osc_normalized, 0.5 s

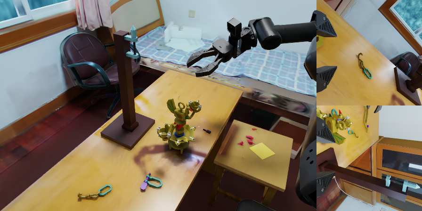R 484 -172 311, 49 79 -37, 87 -45 19, 58. L 430 467 105, 85 -31 -42, -52 -64 -56, 59. Camera 149 592 760, 43 -66 -61, -84 -55 0

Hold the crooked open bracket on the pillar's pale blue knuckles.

[0.000, 0.000, 0.000, 0.000, 0.000, 0.000, -0.08, -0.100, 0.376, -0.175, -0.484, 0.076, 0.287, -0.12]
